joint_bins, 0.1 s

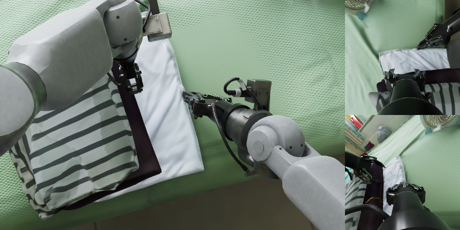R joints -53 64 -4 77 67 -21 9, 541 -100 36, 64 40 -65, 2 -86 -51, 10. L joints -19 -91 104 -44 -59 28 35, 602 2 73, 12 -7 -99, -99 -4 -12, 88. Camera 126 12 1168, 31 -6 -95, -20 -98 0

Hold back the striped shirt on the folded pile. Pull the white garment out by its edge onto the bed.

128 128 128 128 128 128 128 1 128 128 127 126 128 129 127 255
